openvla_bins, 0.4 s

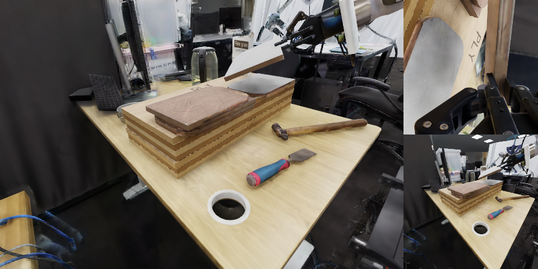R 246 -277 614, -83 27 48, -49 -77 -41, 15. Camera 357, -4 -86 -50

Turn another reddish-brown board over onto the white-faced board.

151 153 147 140 146 183 0
